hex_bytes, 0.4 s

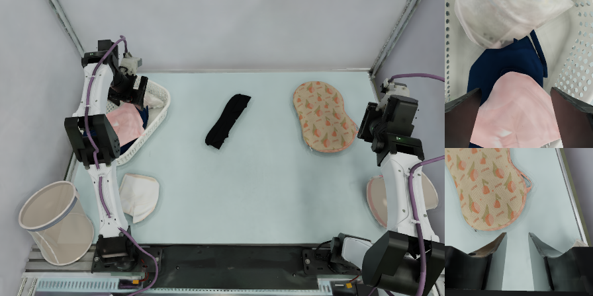R 401 746 499, 21 60 77, 97 0 -26, 28. L -346 849 685, 10 94 33, 96 -1 -27, 85. Camera 963, -2 86 51, 100 2 0

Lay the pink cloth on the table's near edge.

800800800800800800AE97D47F488B80379D7FA040
